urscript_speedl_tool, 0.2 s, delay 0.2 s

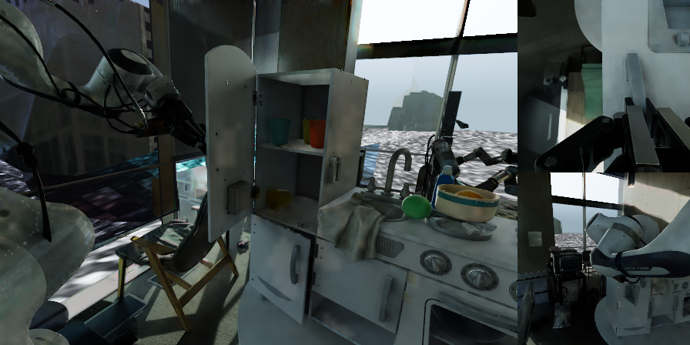R -132 107 673, 69 66 -31, 43 -2 90, 13. Camera 266, 1 24 97, 100 -3 0

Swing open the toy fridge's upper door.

speedl(in_tool([0.084, 0.027, -0.082, 0.40, 0.02, 0.39]), a=5)
rq_move(255)
